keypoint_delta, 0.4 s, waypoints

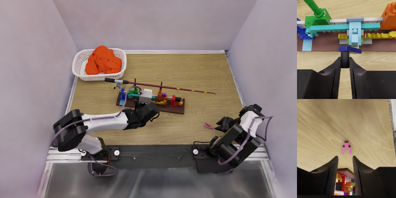R 403 886 319, -12 99 10, -49 3 -87, 28. L -31 829 423, 5 50 87, 99 11 -12, 16. Camera 938, 0 87 49, 100 -1 0

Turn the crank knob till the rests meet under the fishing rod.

R500500500502500504498500496 L517496497514497498523504499
